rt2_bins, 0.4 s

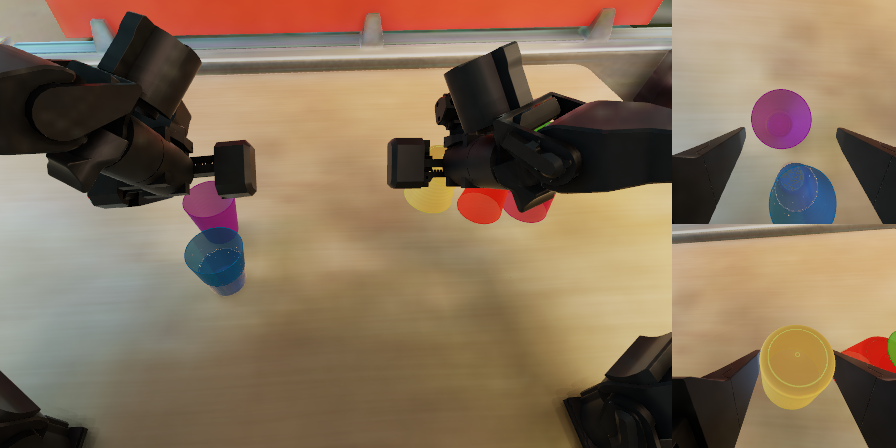R 329 -173 121, 74 7 -67, 3 -100 -7, 57. L 289 165 127, 52 -7 -85, -1 -100 8, 85. Camera -55 -1 465, 63 -3 -77, -5 -100 0

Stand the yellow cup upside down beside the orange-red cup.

0 129 125 123 124 126 130 103 128 131 122 132 127 127 0
